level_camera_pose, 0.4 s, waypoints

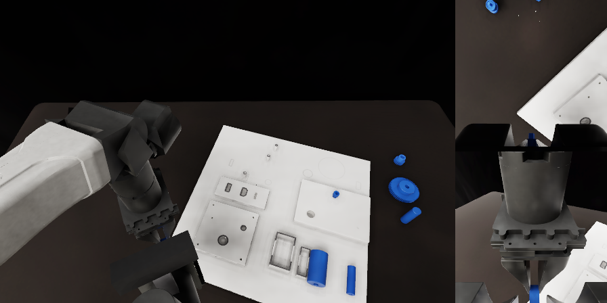R -108 473 135, -40 33 86, 91 0 42, 36. L -115 467 156, -2 100 4, 91 0 42, 10. Camera 559, 0 80 59, 100 1 0
R473618284460533586591500542036 L471617289498600504591500542010

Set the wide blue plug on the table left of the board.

R476616278461533586591499541035 L471617289498600504591500542000
